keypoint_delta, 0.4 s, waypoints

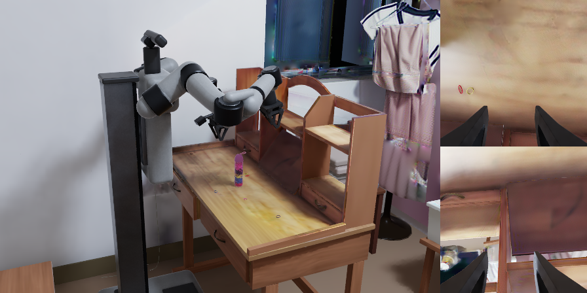R 207 517 1669, 26 96 12, -31 -4 95, 39. L -4 670 1956, 4 100 -3, -43 4 90, 39. Camera 831, 0 34 94, 100 0 0

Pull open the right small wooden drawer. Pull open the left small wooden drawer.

R566599439458507520518497484 L523532586524502453544490523
